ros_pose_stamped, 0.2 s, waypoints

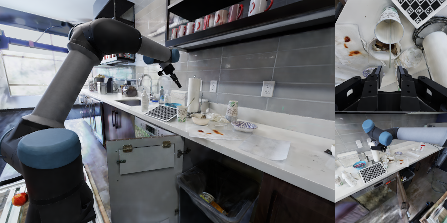R 717 291 267, 42 -42 -81, 71 70 0, 26. Camera 18 -424 294, 63 75 -22, 77 -64 3
pose: {position: {x: 0.7168, y: 0.2913, z: 0.2674}, orientation: {x: 0.365, y: 0.877, z: -0.119, w: 0.287}}
gripper: {position: 0.0257}

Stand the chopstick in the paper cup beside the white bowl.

pose: {position: {x: 0.7065, y: 0.3004, z: 0.3015}, orientation: {x: 0.363, y: 0.878, z: -0.120, w: 0.288}}
gripper: {position: 0.0259}
